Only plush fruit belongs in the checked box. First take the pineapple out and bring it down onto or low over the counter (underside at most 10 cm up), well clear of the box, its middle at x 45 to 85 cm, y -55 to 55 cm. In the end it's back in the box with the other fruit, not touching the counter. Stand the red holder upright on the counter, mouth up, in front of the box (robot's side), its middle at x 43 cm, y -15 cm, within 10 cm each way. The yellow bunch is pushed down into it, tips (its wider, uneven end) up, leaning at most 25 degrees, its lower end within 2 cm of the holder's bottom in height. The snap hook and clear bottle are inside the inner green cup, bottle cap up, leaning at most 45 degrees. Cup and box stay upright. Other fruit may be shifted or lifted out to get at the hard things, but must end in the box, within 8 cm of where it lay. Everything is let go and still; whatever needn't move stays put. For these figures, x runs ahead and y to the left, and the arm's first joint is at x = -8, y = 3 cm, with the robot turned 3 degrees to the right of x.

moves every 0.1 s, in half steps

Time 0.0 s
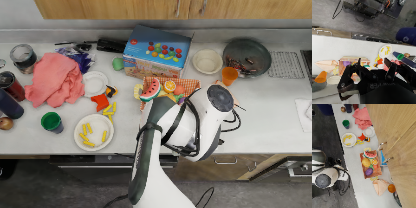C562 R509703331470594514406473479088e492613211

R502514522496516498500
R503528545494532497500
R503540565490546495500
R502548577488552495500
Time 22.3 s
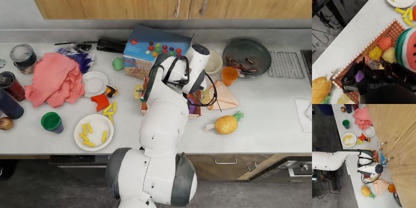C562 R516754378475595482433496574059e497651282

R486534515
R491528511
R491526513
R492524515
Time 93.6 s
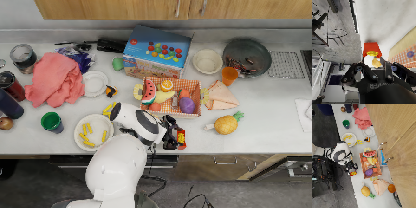C562 R528749340569572499501501600062e478622252

R452440501
R440422518494486503500
R434416535487474509500
R451432545483462512500
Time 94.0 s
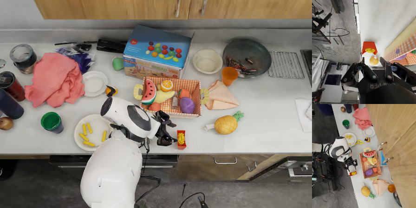C562 R520740343567574501493505600062e479620247

R469452549479458512500
R480468552477456512500
R484480557476454514500
R485488563478452516500
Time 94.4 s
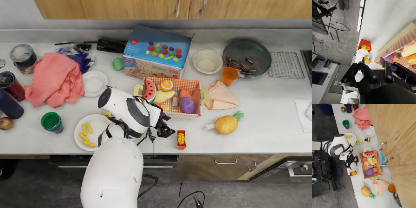C562 R516734349562579506471516594062e480618244

R489490565478452516500
R491494565478452514500
R493498568478452514500
R495506570478452514500
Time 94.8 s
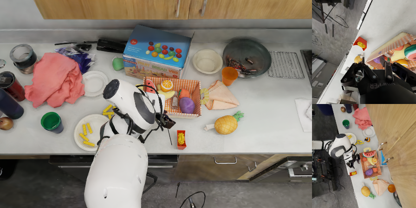C562 R514731355553585509448523582062e481619244

R497514572477452512500
R500522574477452512500
R502528579477452512500
R506532579479452512500
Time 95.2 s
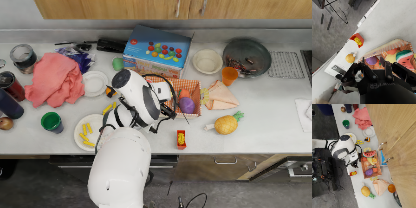C562 R513732362543590510428528563062e481620248

R510536581479452510500
R512538580479452510500
R512540580479452510500
R512540578479456510500
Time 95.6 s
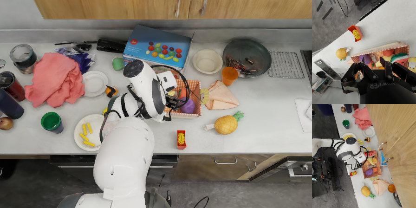C562 R514735370534594509413528540062e482624255

R513538572481460508500
R512536562483468506500
R509530547488478503500
R508526541490484503500
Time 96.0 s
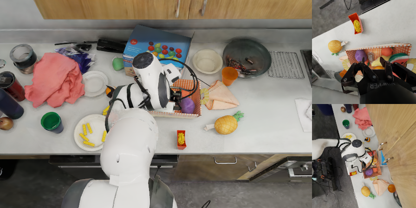C562 R515737376528596507406526523062e483628262

R506524537490486503500
R506524535490486503500
R508526535490486503500
R508528535490484501500
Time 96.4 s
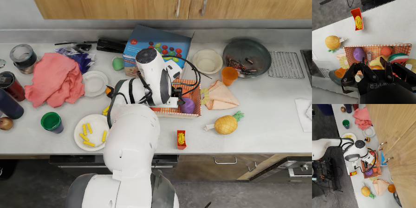C562 R515738379525597505404524514062e484630265

R509528533490488501500
R507526527494492499500
R506524523
R506522519
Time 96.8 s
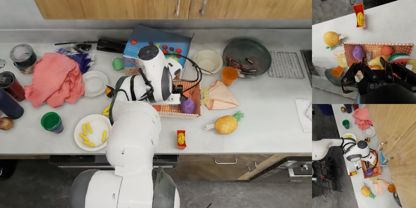C562 R516739381524597504403524508062e485632267

R505520515
R505520515
R505518513
R503514510
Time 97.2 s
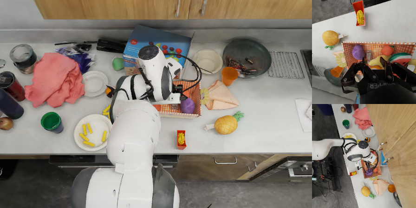C562 R516741382525597504403524508062e485634269

R501508506
R502500502
R500496498
R500494496
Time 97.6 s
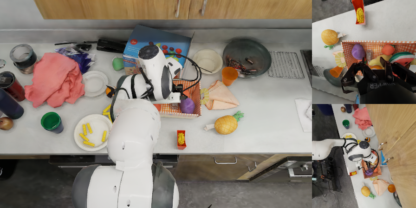C562 R516742383525597503403525508062e485635270

R498496496
R498496496
R498496496
R498496496
R498496496
R498496496
R498498496
R498498496
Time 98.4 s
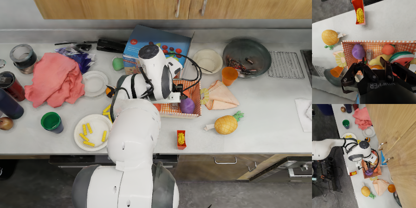C562 R516741383525597503403525509062e485635270

R498500496
R498500496
R498502496
R498502496
R502526496498500500482
R508550499498500500482
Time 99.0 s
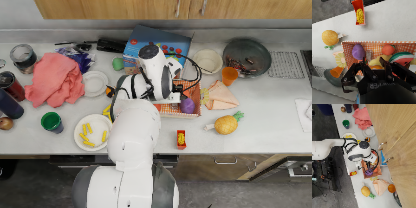C562 R516742382525597503403525509055e485635270

R514570503500500500485
R519582512502498500494
R518568518
R522562518
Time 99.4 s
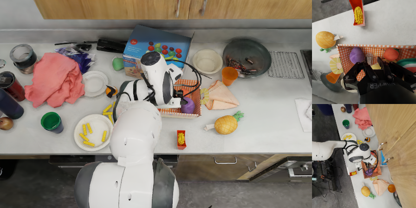C562 R518751381525597501403525509044e485637272

R522554518
R518542518
R518540518
R516538518
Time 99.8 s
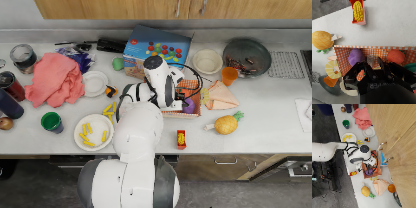C562 R520756381525597501404525509044e485639274

R516536518
R516536516
R514528518
R512528517
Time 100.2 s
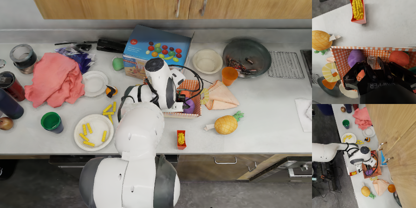C562 R521759381525597501404525509044e486641275

R510528517
R510532517
R510530515
R510526515
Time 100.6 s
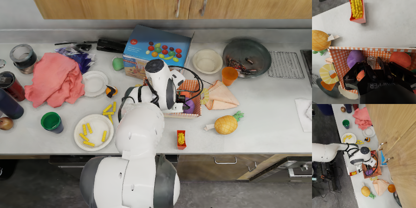C562 R521760381525597501404525509044e486641276

R510522515
R510520515
R510518515
R511516513
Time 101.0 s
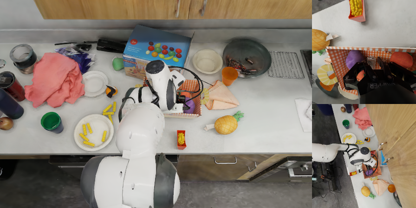C562 R521762382525597503403524509044e486642277

R509512511
R507506509
R503502506
R503502506
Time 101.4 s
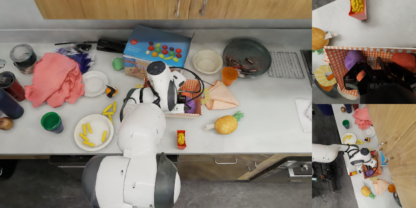C562 R522763382524597503403524508044e486643277

R502502504
R502502504
hold
hold
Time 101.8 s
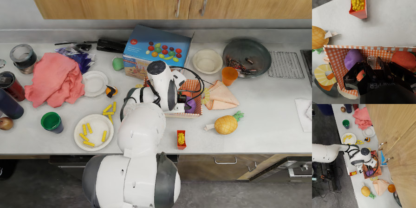C562 R522763383525597504403524508044e486643278

hold
hold
hold
R498502498498502500460
R498502498498502500460
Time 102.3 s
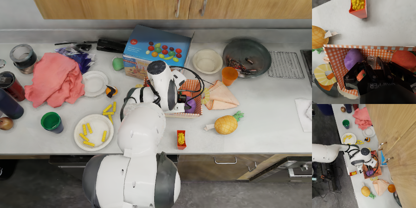C562 R522763384525597504403524508038e486643278

R498502496498502500460
R498502496498502500466
R498502496498502500467
R499500494498502500467
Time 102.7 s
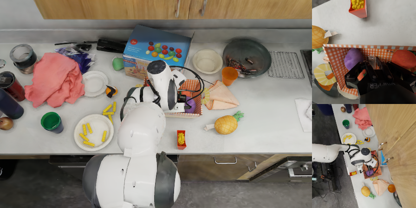C562 R522763384525597503403524508033e486643278

R499500494498502500467
R499500494
R499500494
R499500494
R499500494
R498500496
R498500496
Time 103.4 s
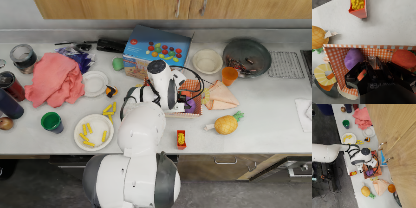C562 R522763384525597503403524509033e486644278

R498500496
R498502496
R498502496
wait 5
R497484492488498501490
R493468487476498503490
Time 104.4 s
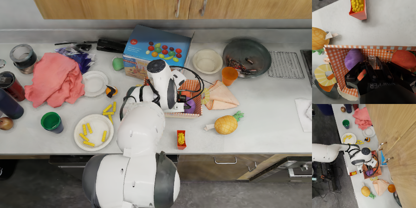C562 R522763382525597499404525509033e486644278

R490452485463498504490
R488436495459496506490
R486428501459494506490
R487424505459494508490
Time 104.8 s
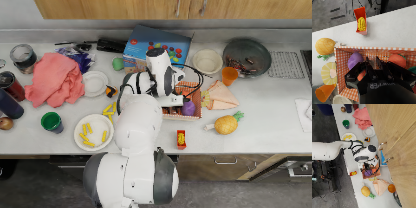C562 R520756373523594475403525504033e486647280

R488418503469494507490
R488414503479494506490
R490408499504492504490
R490400495524492502490
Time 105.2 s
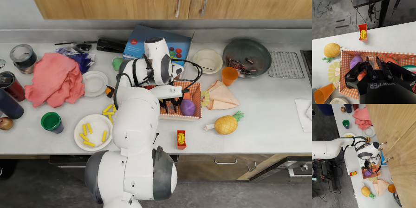C562 R517747371522591464403524500033e485648281

R492404485542486502490
R493410473552482501490
R494420459556478500490
R491430447559476498490
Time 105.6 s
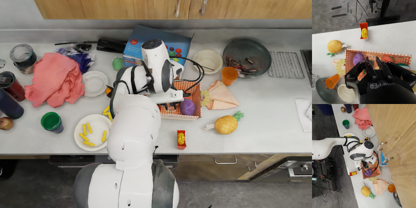C562 R517739370523596484403523499033e485634269

R479436429553470497490
R467440416548464499490
R454440405534458500490
R446440402524454501490
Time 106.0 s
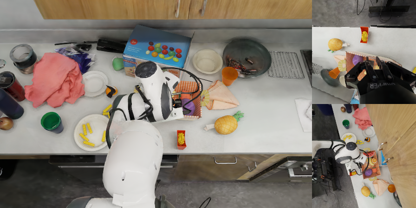C562 R513736360524597504404524489033e486621250

R449440414516456502490
R448442422514452501490
R449444426512450499490
R456450439512454499490
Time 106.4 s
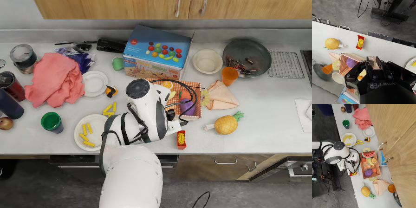C562 R505733347521597509407523471033e487615235

R451462445512452499490
R445474448512446499490
R440498462512442499490
R436518473512440499490
